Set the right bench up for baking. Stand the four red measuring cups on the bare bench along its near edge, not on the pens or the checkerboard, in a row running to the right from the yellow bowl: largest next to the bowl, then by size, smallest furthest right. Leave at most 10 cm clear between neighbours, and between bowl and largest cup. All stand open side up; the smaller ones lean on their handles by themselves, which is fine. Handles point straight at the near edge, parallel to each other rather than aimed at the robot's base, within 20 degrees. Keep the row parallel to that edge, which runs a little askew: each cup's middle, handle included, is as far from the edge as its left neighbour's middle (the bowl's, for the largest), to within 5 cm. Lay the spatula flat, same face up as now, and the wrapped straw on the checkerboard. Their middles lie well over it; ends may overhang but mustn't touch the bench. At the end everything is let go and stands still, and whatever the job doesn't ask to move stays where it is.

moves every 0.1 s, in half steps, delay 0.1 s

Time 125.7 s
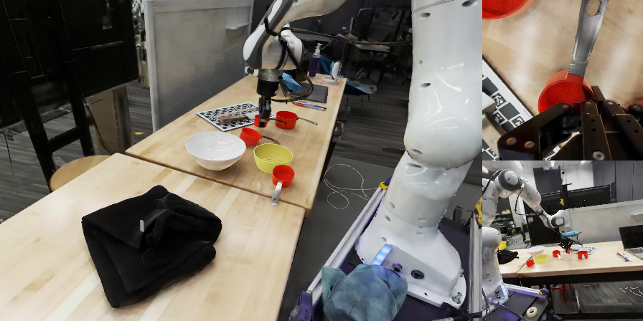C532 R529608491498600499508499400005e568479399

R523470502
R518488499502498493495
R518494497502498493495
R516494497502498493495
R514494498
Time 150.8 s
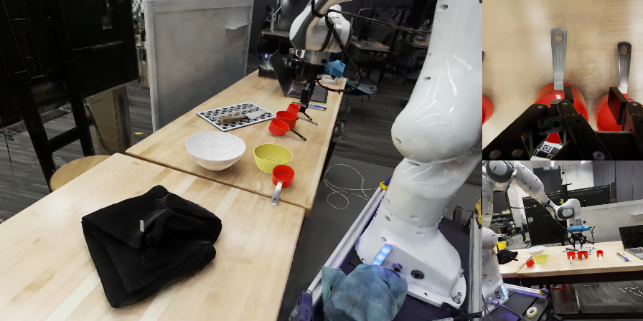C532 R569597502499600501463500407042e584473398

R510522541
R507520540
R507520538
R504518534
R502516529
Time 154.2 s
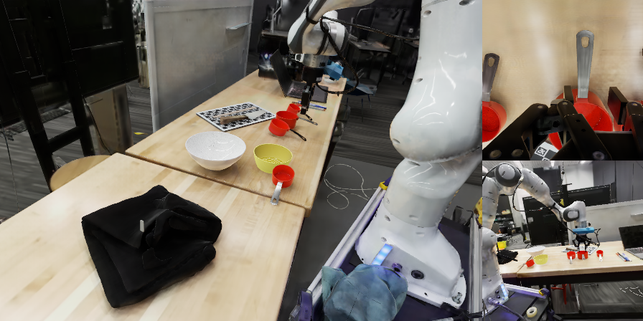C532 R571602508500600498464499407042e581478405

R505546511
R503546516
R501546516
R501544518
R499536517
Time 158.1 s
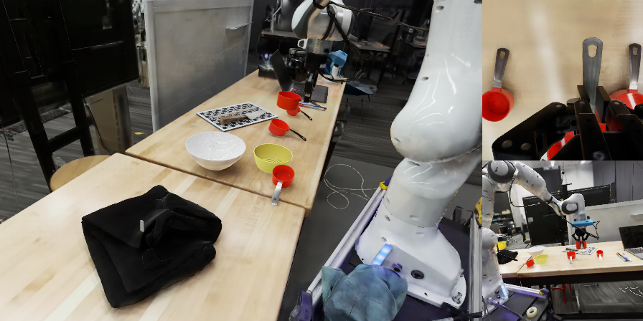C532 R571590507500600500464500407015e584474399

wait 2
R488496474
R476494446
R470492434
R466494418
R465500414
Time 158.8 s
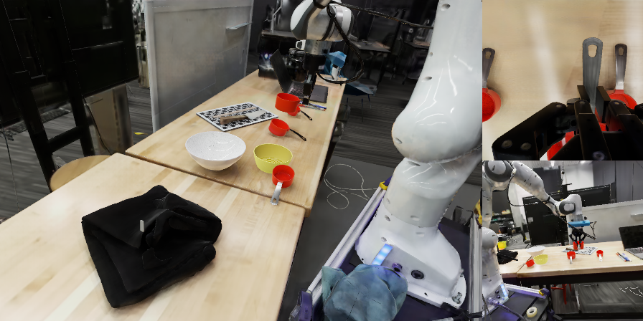C532 R567589500501600499464499407015e586472395

R465506408
R473506429
R473508429
R473508427
R468510418
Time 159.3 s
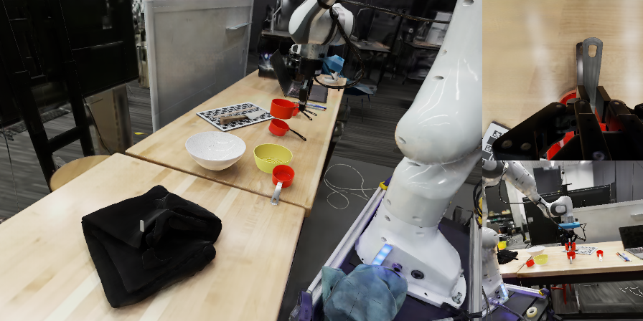C532 R562591485501600498465499407015e590468386

R473506435
R472506433
R472506431
R469508421
R474506439
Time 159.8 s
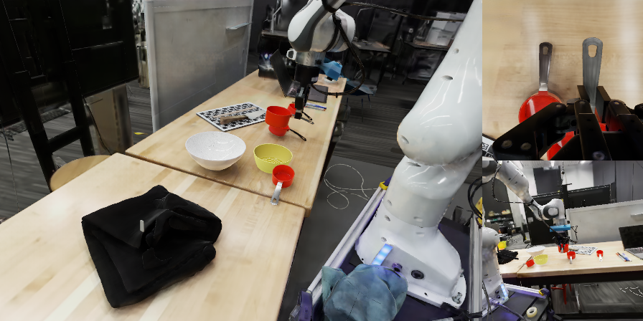C532 R556594471501600498465499406015e593465379

R475520443
R479534450
R483540455
R487548470
R492546488
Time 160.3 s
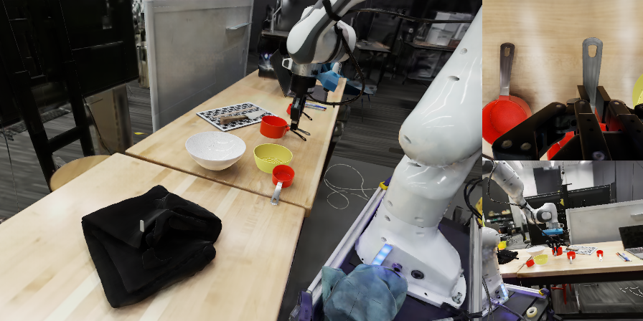C532 R552600460501600499465499406015e595465375

R497544503
R499536511
R498536515
R496534516
R496532516
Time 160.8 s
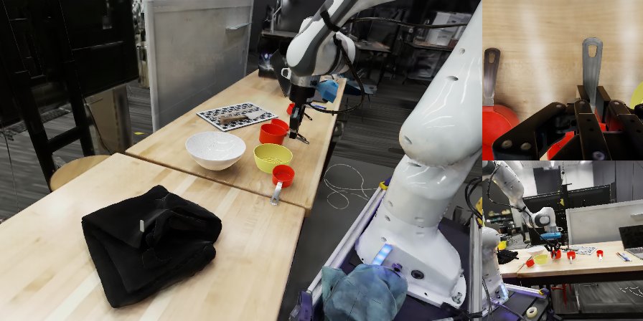C532 R553605458501600500465500406015e593465377

R494526516
R494526514
R494526514
R494528514
R493524512
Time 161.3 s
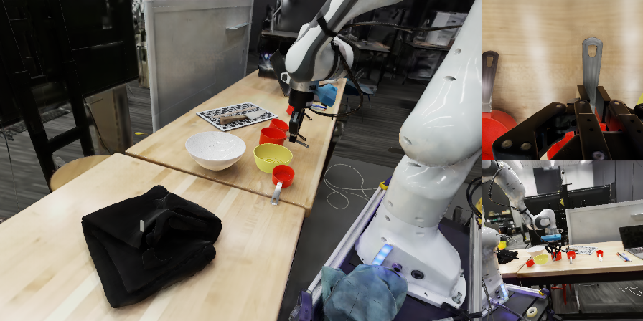C532 R553608458501600500465501406015e591466379

R491520513
R491514513
R491510513
R491510513
R491510513501500504528
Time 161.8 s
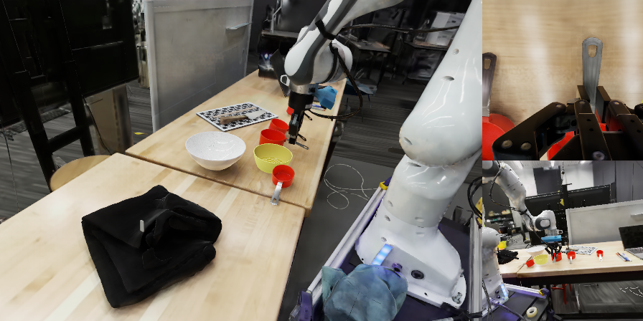C532 R553609458501600500464501407015e590466380

R493510512501498502528
R496510509500498500527
R498506509500498500518
R498502507500498500509
R498498507
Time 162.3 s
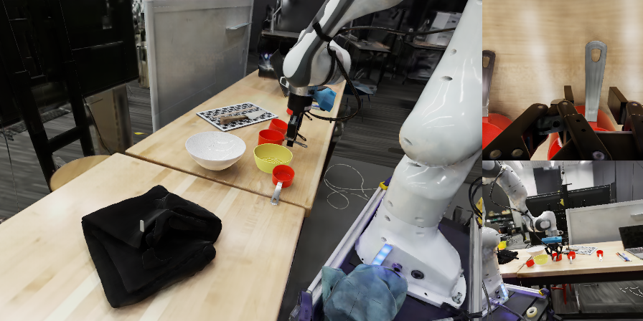C532 R552611459500600501465501406043e589466381

R499496504
R501496502
hold
R503498497
R503498497
R503498497
R503498497
R503498497
R503498497
R503498497
R503498497
R501498496
R501498496
R501498496
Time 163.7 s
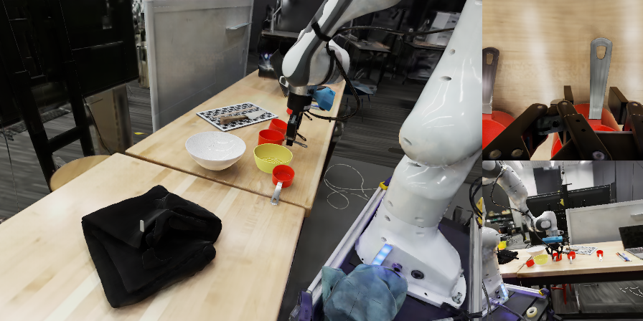C532 R552611460500600501465501406043e589466381

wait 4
R499460496500502500500
R498422492500506500500
R494406481499522496500
R494402473500538494500
R491420455500548492500
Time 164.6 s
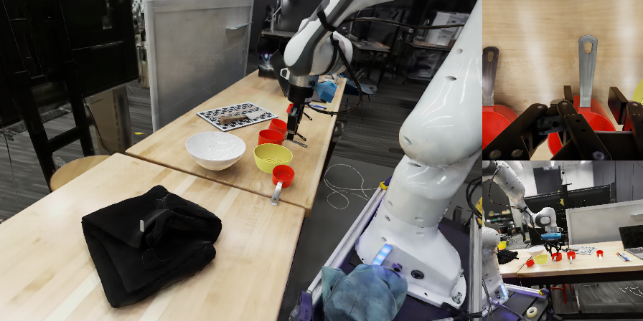C532 R551601457500600498459499409043e594465375

R490440443499554490500
R489464432499556488500
R491480424497558488500
R492494421497558488500
R492500421497560488500
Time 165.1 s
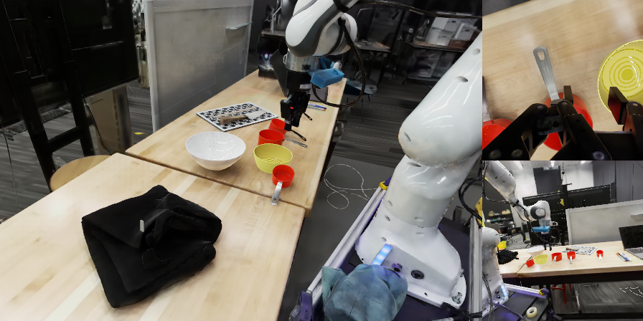C532 R547592445504600494432498427043e601464365

R489504420497560490500
R487508418496560493500
R484508417494560495500
R484508415493562496500
R481508414493562496500
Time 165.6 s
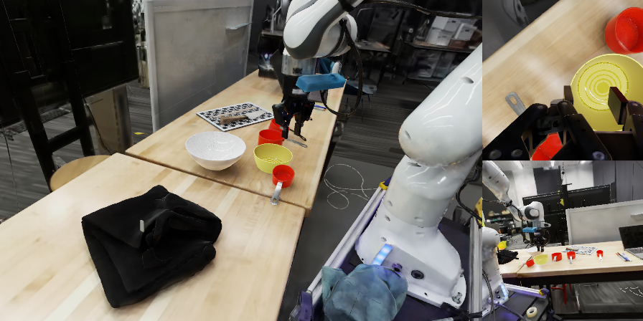C532 R545593431507599488411500455043e603464359

R479508414493562498500
R479508414493562498500
R479510412491562498500
R479510412491560498500
R476512411491560498500
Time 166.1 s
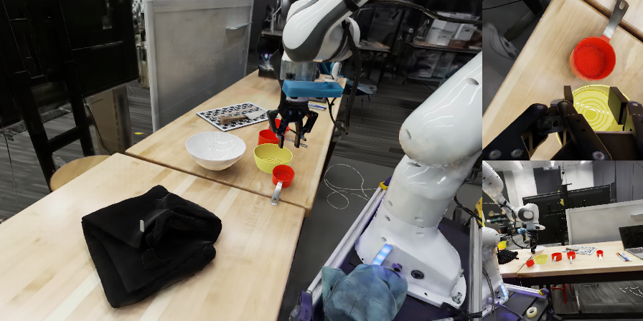C532 R541594416503598481401500489043e606464353

R478514415492558500500
R479516421492554500500
R484514438494546502500
R486520452498536501500
R488522464501530502500
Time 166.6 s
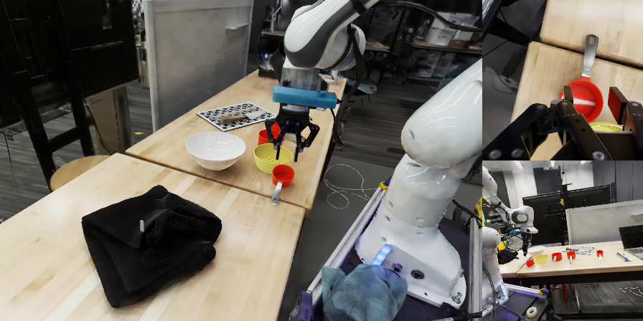C532 R538596403497597475401502517043e609465349

R486526473501524502500
R488526479502520501500
R489524482502518501500
R487522483502516501500
R487522483501516502500
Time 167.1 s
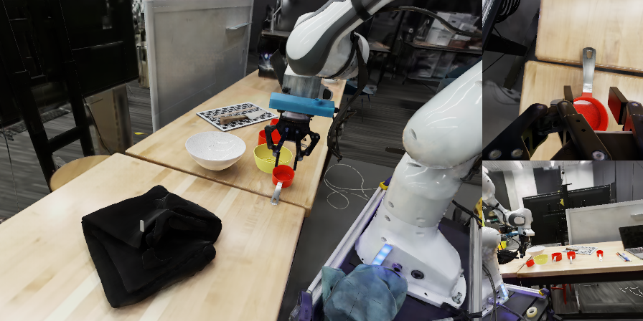C532 R538599399495597474403501525043e610466347

R487522483501514502500
R488518489502512501500
R490516493502510501500
R491512496502510501500
R491510498502508501500
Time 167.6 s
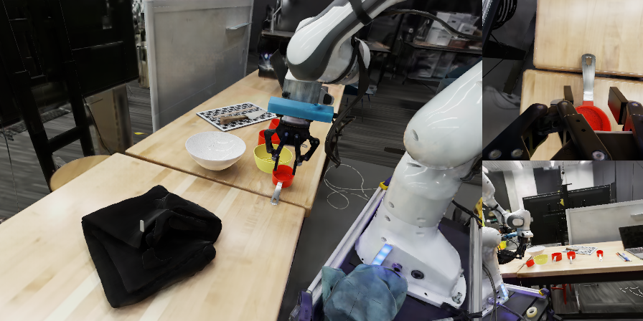C532 R537600397493596474404501528043e611466348

R491510498502508501500
R491510498502508501500
R493510498502506499500
R496508499
R496504501
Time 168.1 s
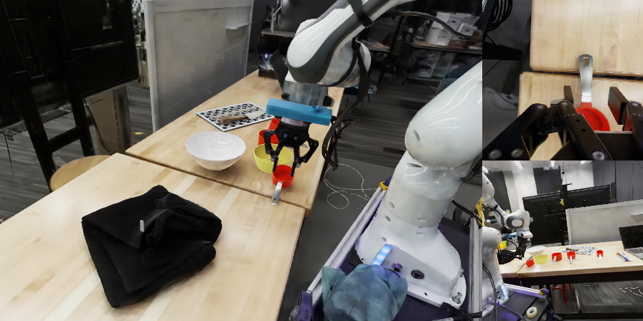C532 R536601397492597476405500531043e611465348

hold
hold
hold
hold
hold
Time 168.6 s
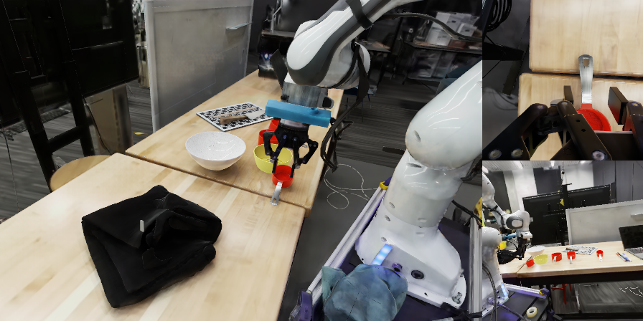C532 R536602397493597476405501532043e610465348

R499498502
R497496503
R496498501
R498498501
hold
hold
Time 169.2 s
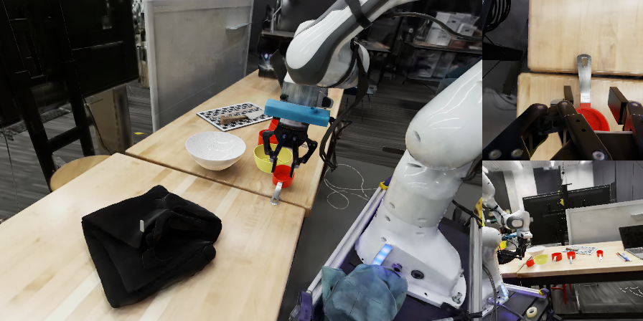C532 R536602397492597476405501532043e609465350

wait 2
R501512498
R499524498
R499538498
R499546498
R499550498
R501552498499498502500
R503548497
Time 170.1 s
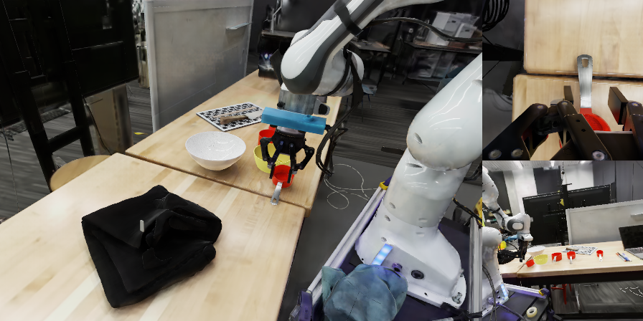C532 R535608397493597475405501532043e604464355

R503544497
R506540498
R504536499
R504526499
R504516499
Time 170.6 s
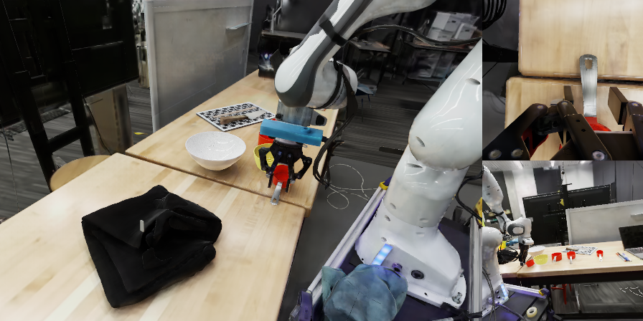C532 R535615397493596474405502532043e598463361

R502508499501498502460
R500502500501498502460
R501500502501498504461
R499500502501498504470
R501500502501500504480
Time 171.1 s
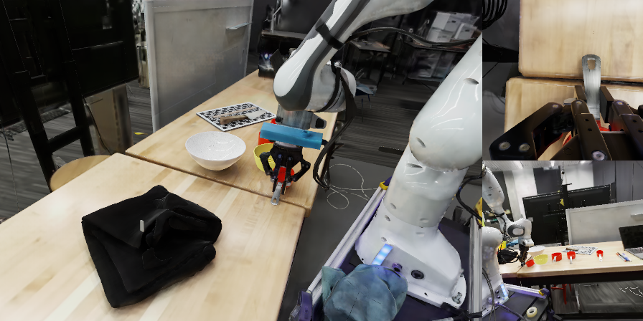C532 R536616397493596474405501531016e596463362

R502500499501500502485
R501500498500500500485
R503502497502500499485
R503502497
R503502497
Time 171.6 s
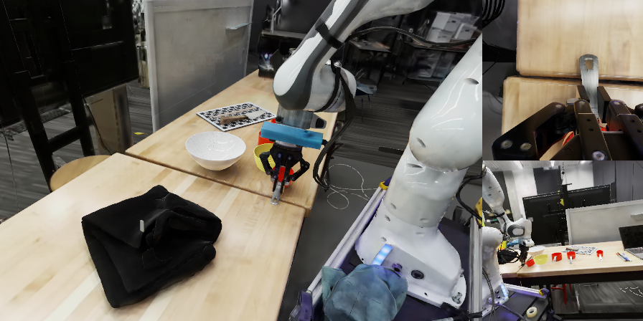C532 R535616397492596475405500531016e597463361

R503500497
R503500497
R503462497
R503424497
R508386514
R516358533
R517382537
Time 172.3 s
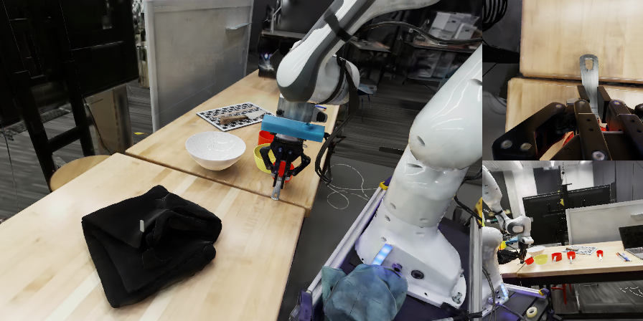C532 R535607397492596474405500530016e603464356

R517418529
R517456516
R517480510498502492490
R519490507498502492490
R519490507498502492490e493500490
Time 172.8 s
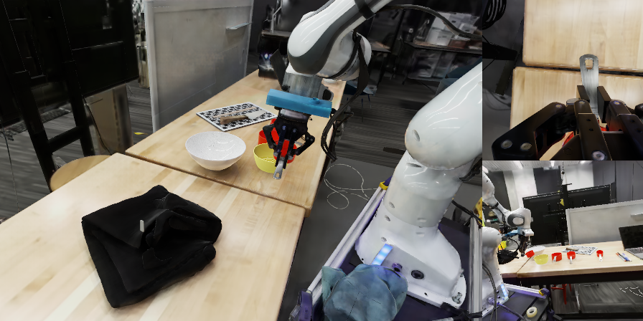C532 R535598400490596475405498530016e612466347

R513490509498502494490
R506488507
R499490504
R496494501
R498498499
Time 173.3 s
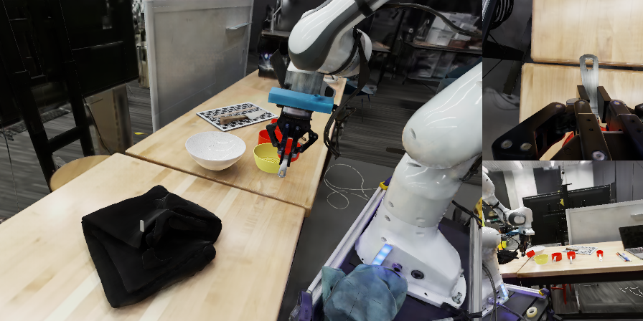C532 R537596401492596474405500531016e612466346

hold
hold
hold
hold
R508492527500490500490
R515482554500478500490
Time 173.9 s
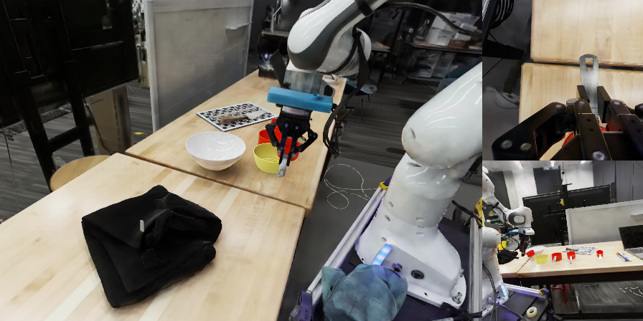C532 R537596401493596475405501531016e611466346

R519478567500474500490
R519484582499468502490
R522496591496466501490
R524508597494462502490
R515514573494470500490
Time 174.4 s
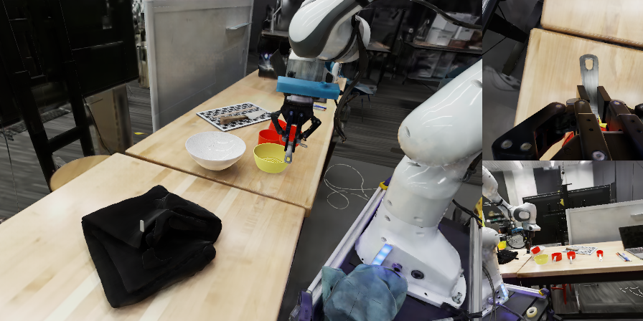C532 R543592416497597476401500513016e608465350

R513518575494470500490
R515518581494466500490
R521518594496462499490
R515516575496470499490
R516518579496470499490
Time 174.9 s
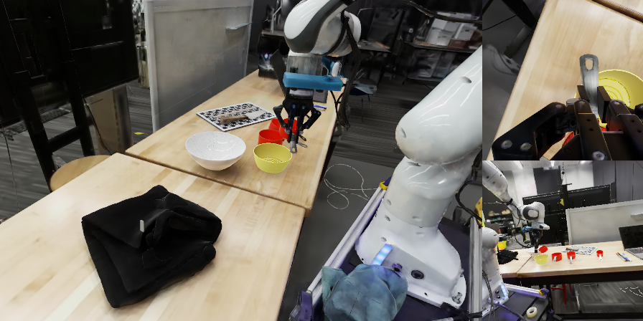C532 R546592428501597476400501497016e602464359

R517518582496466499490
R521518594496462499490
R515516575496470499490
R516518579494470500490
R516520585496466499490
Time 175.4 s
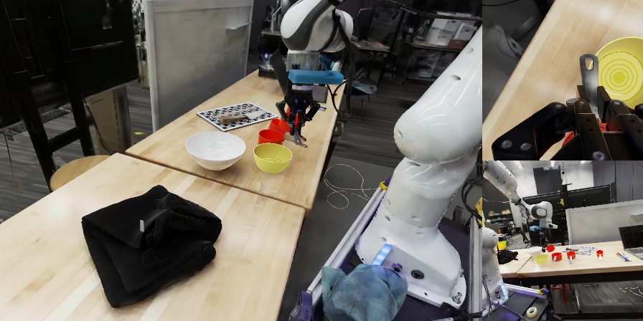C532 R550593441506597476402501481016e596464369

R521520596496462501490
R516520577496470501490
R517520580496468499490
R518520584496466499490
R519520596498462499490
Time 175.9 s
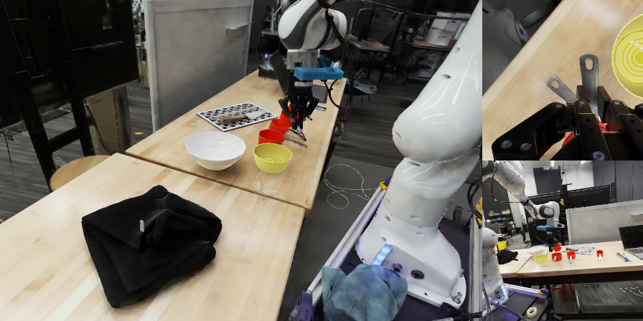C532 R554594454510597477407501464016e592465378

R514518577498470501490
R517520580498468499490
R518522584496466499490
R522520598498460499490
R514520579498470499490
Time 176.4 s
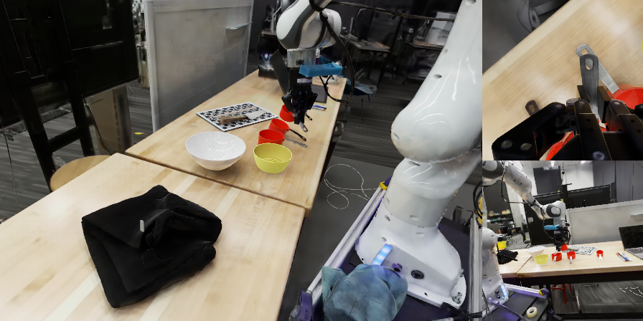C532 R558595468514597479414501448016e588468386

R516522583498468499490
R517522587496466499490
R520522598498460501490
R514520579498468501490
R516522583498468499490
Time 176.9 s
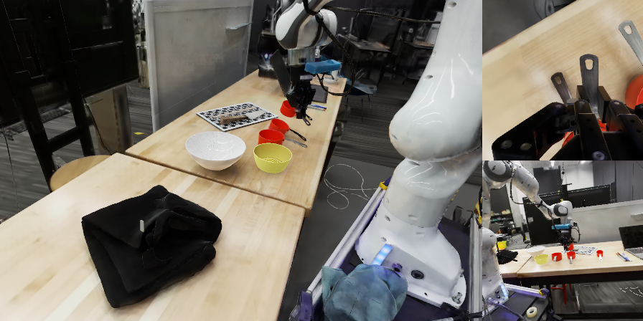C532 R563596482517597482424501435015e584472395

R515522587498466499490
R518520599498460499490
R513520580498468499490
R514526583498468499490
R515530587498464499490
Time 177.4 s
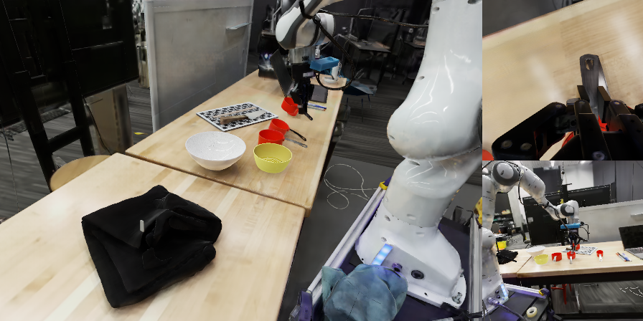C532 R567597495520597484436501423015e582477403

R516534599498460499490
R510530578498468499490
R509544576498468499490
R506554573498466499490
R503558570498466501490
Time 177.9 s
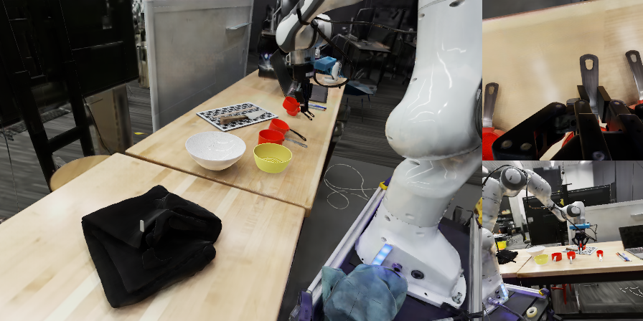C532 R571600507523597487450500414015e580482411

R499564561500470500490
R494566550502474501490
R489564541502476501490
R484552532502480501490
R485544527502484501490
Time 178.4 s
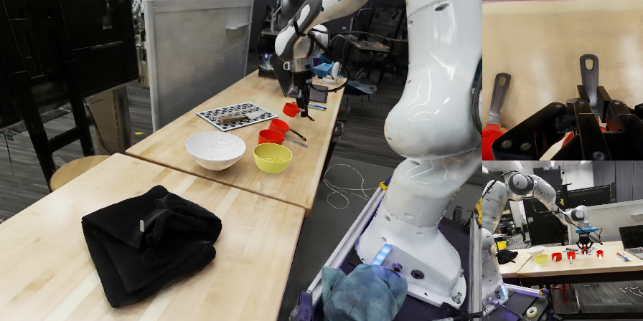C532 R573608513525596488460499409015e579488416

R484540523505488503490
R484538523505490503490
R485534521505490503490
R485534519505490503490
R485536519505490503490
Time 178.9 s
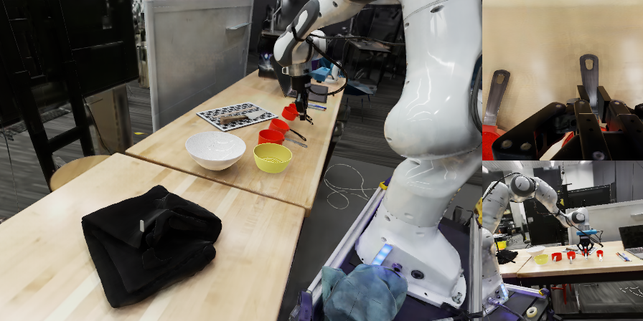C532 R573611514525596488461499408015e578490418

R485538519503490503490
R486536517503490503490
R486532517503490503490
R485526519505492503490
R485522519505492503490
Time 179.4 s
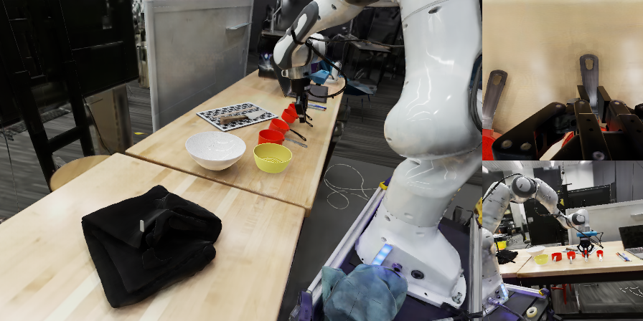C532 R573614514525596488461499408015e578491419

R485520519505492503490
R487518514502492501525
R492514509502494501525
R495508506500496500524
R499502502500498500516
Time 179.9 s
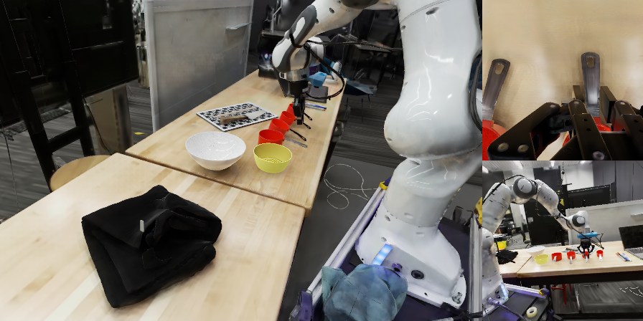C532 R571616516524597491464500407033e578492420

R498498501500500500507
hold
R499498496
R501498496
R501498496
R501498496
R501498496
R501498496
R501498496
R501498496
R501498496
R501498496
R501498496
R501498496
R501498496
R501498496
R501498496
R501498496
R501498496
R501498496
R501498496
R499498496
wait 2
R499464498
R500430500
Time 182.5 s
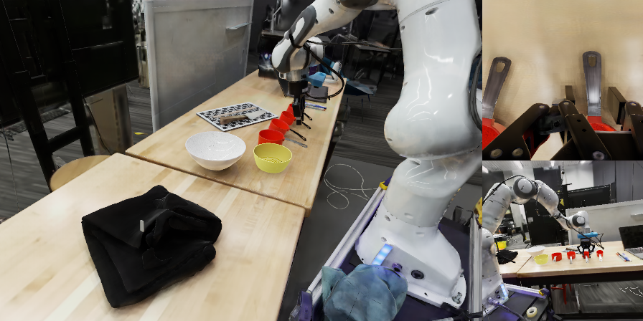C532 R571616516524597491465500406040e578491419

R500390500500500500540
R499366502500500500540
R499354504500498500540
R500354508502498499537
R501400510502496499528
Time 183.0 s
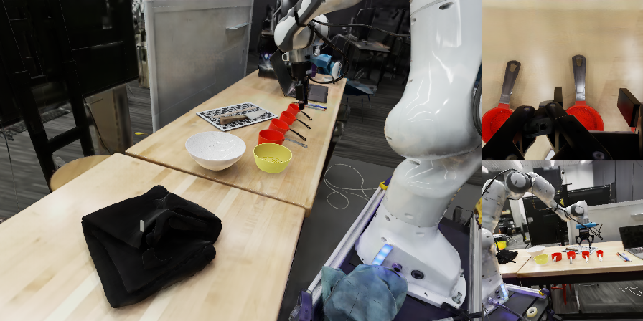C532 R571590514523597490462500407074e580484413

R503446512500494500519
R506486513499494498509
R504506515499494496500
R505510517499494496500
R505510517499494498500
